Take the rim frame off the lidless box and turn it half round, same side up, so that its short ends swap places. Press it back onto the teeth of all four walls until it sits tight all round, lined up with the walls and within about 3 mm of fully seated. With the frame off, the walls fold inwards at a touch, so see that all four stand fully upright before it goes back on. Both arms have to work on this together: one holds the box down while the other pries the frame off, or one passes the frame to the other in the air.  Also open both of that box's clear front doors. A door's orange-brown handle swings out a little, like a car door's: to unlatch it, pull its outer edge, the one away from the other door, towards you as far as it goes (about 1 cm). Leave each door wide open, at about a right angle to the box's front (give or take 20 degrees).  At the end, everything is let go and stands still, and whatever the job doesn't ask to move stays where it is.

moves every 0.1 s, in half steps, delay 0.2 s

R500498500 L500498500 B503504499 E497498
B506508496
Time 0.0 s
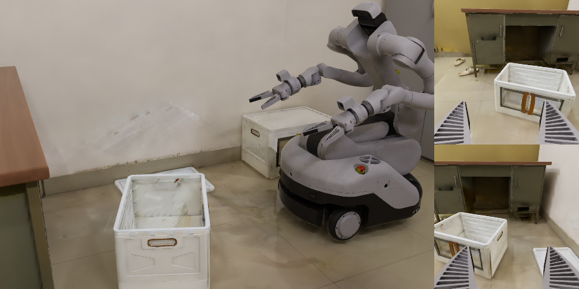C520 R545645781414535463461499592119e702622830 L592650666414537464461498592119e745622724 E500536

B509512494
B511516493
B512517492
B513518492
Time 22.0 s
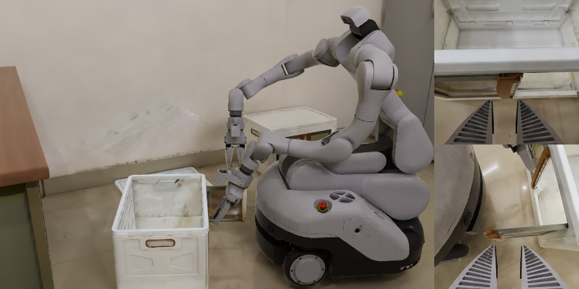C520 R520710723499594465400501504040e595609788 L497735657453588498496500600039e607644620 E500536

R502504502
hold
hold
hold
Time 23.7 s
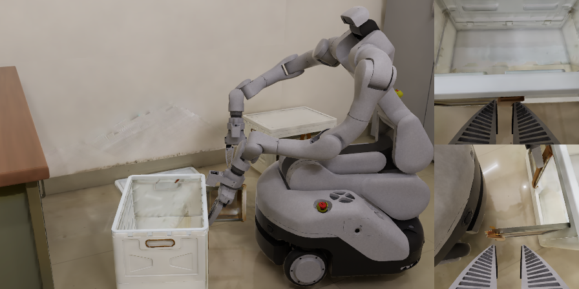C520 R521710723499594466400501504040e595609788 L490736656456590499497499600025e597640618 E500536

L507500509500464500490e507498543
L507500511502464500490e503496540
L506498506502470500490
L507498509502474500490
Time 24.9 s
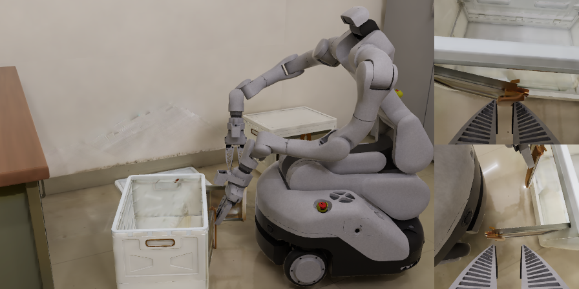C520 R521710723499594466400501504040e595609788 L499736656456590496488499599025e606643619 E500536

L538502477498538500490
L536502475498538500490e498480396
R493498489 L534502470498538500490e490470391
R488496477502498500500 L529500464498538502490
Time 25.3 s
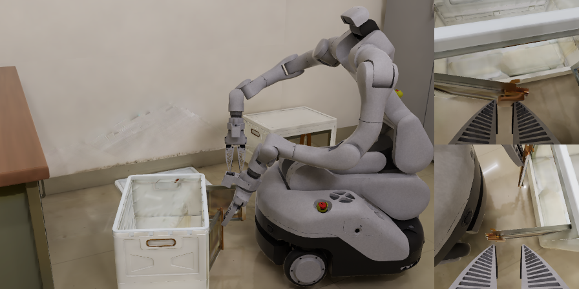C520 R521710723499594466400501504040e595609787 L507736654457590508516499599025e609643603 E500536

R471490458e470528468 L525498462498536502490
R460488441500496500500 L521498463498534502490
R466490449 L510498469498522502490
R464488447500498502500 L512498467498520502490
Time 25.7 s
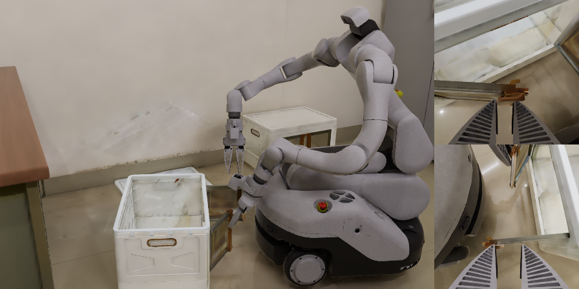C520 R518710717501595468400501502040e591613784 L515736651461590520542498591025e607636584 E500536

R460488443502498502500 L520498467498524502490e486454443
R460484439500496502500 L520498467498522500490e486452447
R458484439e447494462 L519496463498522500490
R456486439500496502500e443490458 L521496461498526502490
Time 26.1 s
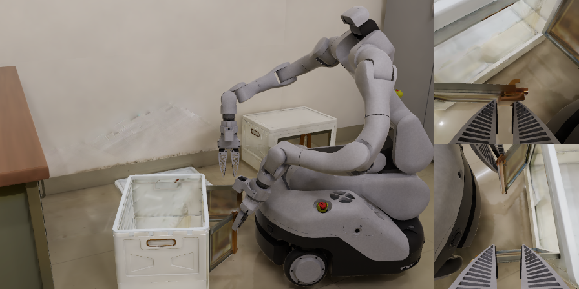C520 R512709707501595468400501500040e583617776 L519736646464590526557499582025e605628572 E500536

R448476442 L519498463498524502490
R450480440500496502500 L515496461498524502490
R456486439 L515496459498526502490
R458484439502496502500 L513496461498524502490
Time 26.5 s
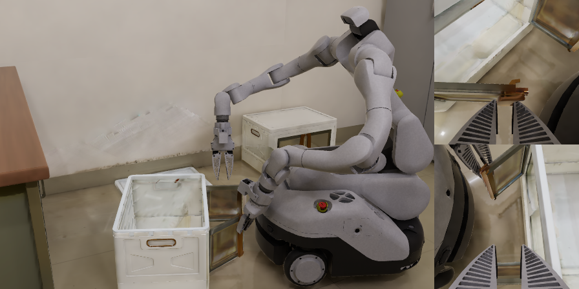C520 R506707695502595468400501498040e574617767 L525736640470590532570499571025e604620564 E500536

R460488439e451478450 L511496459498526502490
R459490435502498502500e450474446 L509496455500528502490
R452480444 L505496458500522502490
R460488441502498502500 L505496454498524502490
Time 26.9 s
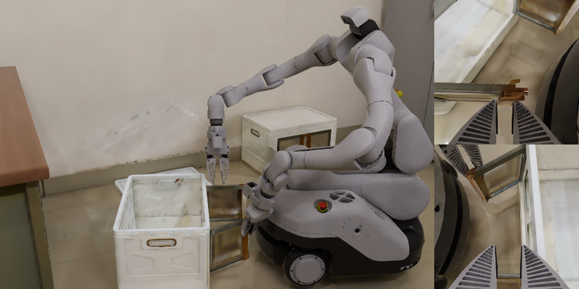C520 R500707684504595470400502495040e565616756 L529736634476590537583499556025e603612558 E500536

R468502440 L505498452498530502490
R474498448502498502500 L501496460500524502490
R477500456 L499496464500520502490
R479502462504500502500e477480456 L498496466500520502490
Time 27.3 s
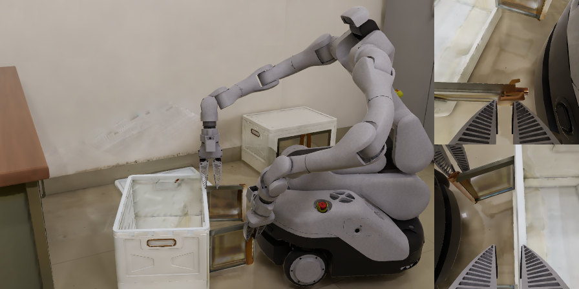C520 R493707673503596471400502495040e559614744 L532736625484590541592499540025e602606555 E500536

R478502466e479476458 L498496470500518502490
R474490470 L496496474500516502490
R483492481500500502500 L495496484500510500490
R491496485 L495496486500508500490
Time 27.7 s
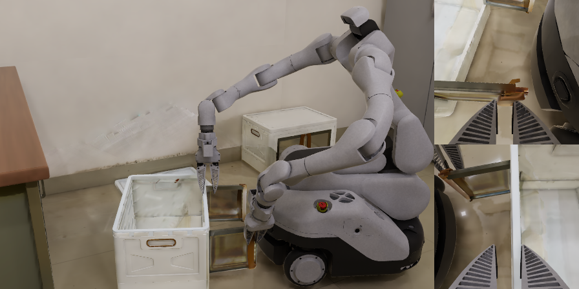C520 R491709666503596474400501495040e556612736 L533736619489590543596499527025e600604555 E500536

R491496487 L497498488500510502490
R493498489 L497498488500510502490
R493498491502498502500 L497498490500510502490
R493498491e491484491 L495498490500508502490
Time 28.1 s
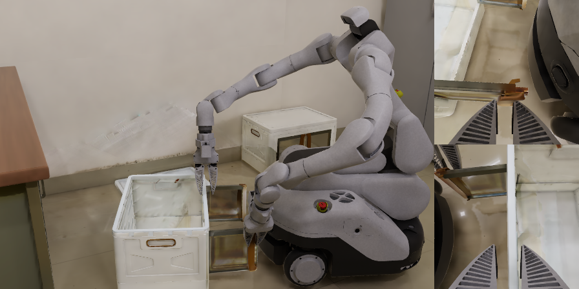C520 R489709664503596474400501495040e555611732 L533736616492590543598499521025e599603555 E500536

R491496491e488482493 L495496490500508502490
R484490493 L497496490500508500490
R488490495 L496496496
R494494498 L496498502
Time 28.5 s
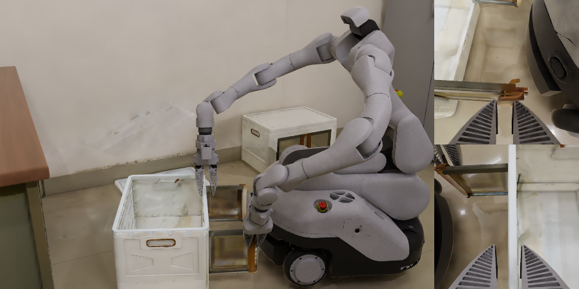C520 R489709663503597475400501494040e554609731 L533736613494590543599499515025e598603555 E500536

R494496498
R496496498
R496496498
R496496500
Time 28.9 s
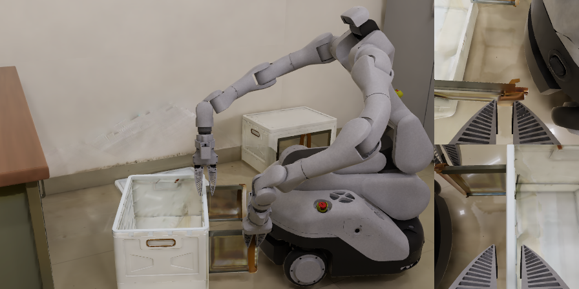C520 R489709662502597475400501494040e554609730 L533736613495590544599499514025e598603555 E500536

hold
hold
hold
hold
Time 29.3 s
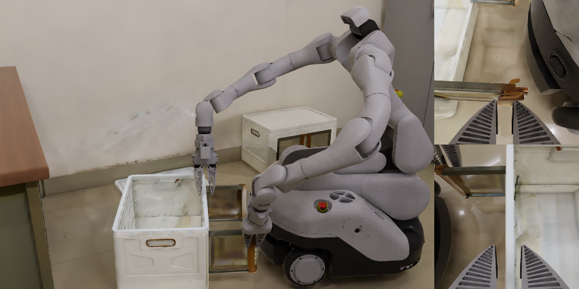C520 R488709662502597475400500494040e554609730 L533736613495590544599499514025e598603555 E500536

R500510500
R500520500
R502530500
R506536500
R508530501
R508524501
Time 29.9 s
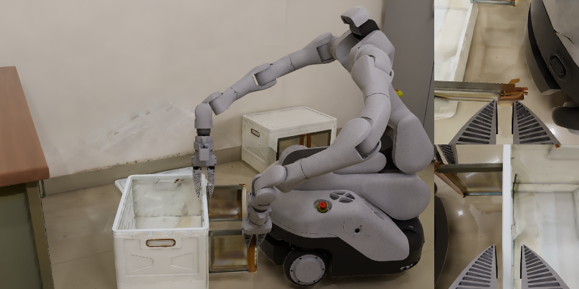C520 R487712662501597474400500494040e554610729 L533736613495590544599499514025e598603555 E500536

R506518502502500498466
R506514502502500498466
R506508500500500498485
R504506502500500500491
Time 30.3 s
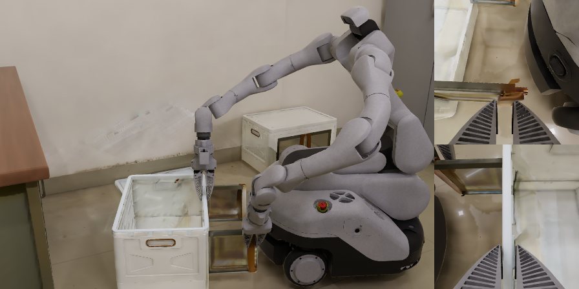C520 R487715662502597475400501494019e555611727 L532736613495590544599499514025e598603555 E500536

R504502502500500498491
R506498502502500496491
R504490502502500494490
R504482502501500492490
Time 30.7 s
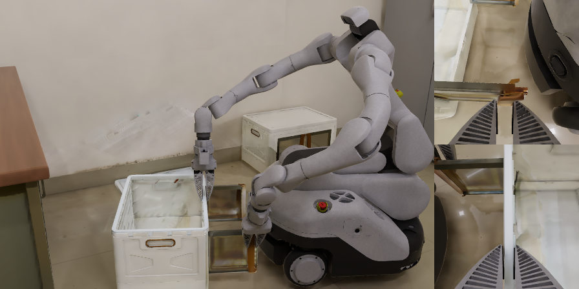C520 R487715662503597474400501494016e555610726 L532736613494590544599499514025e597603555 E500536

R500476500501500492490
R500474498501500492490
R500474498501500492490
R498474498501500492490
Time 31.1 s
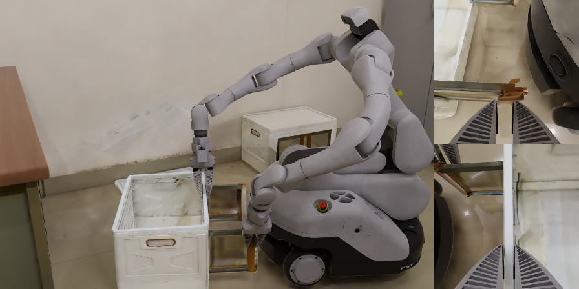C520 R487712663507597475400506494016e554608722 L532736613495590544599499514025e597603555 E500536

R500478496
R500482496
R504482498500500504490e484484557
R506480500499500508490e482482579
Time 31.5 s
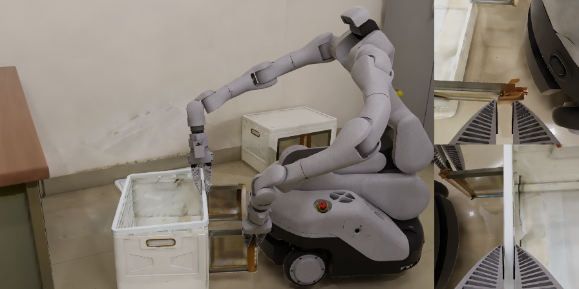C520 R487707662511596475401510494016e553605718 L532736613495590544599499514025e597603555 E500536

R498474506499500512490
R497478508501500514490
R502488506499500508490
R500492502
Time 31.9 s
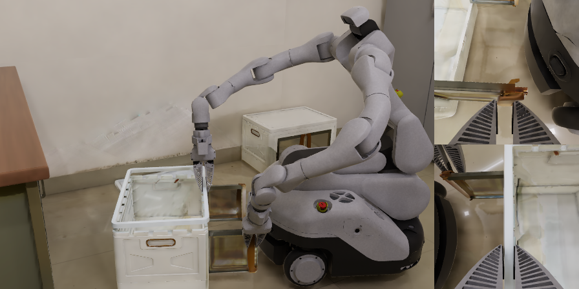C520 R488704662505597475400503494016e551603729 L532736613495590544599499514025e597603555 E500536

hold
hold
hold
hold
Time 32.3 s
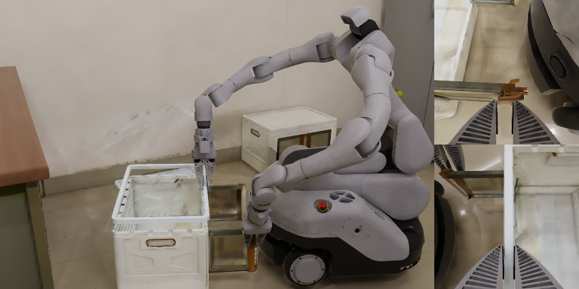C520 R488703663503597475400501494016e551603733 L532736613495590544599499514025e597603555 E500536

hold
hold
R500494506500496504490 L500500498500500500519
R501488512501492508490 L500498498500500500519
R496474528501484514490 L502492496500500500513
